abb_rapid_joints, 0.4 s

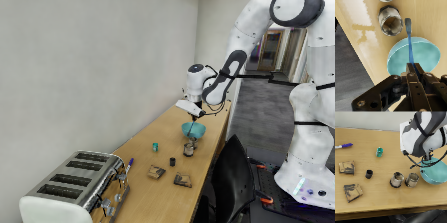R joints 27 16 -47 -139 -32 159 114, 491 -223 193, 7 -42 -91, 97 -19 16, 7. Camera 240 706 607, 39 -85 -37, -90 -43 2
MoveAbsJ [27.4,16.5,-47.0,-138.9,-32.2,158.6,113.6], vmax, fine, tool0;
g_MoveTo 6.9;

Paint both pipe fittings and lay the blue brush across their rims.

MoveAbsJ [27.6,16.1,-47.6,-140.5,-33.6,161.4,114.3], vmax, fine, tool0;
g_MoveTo 0.4;
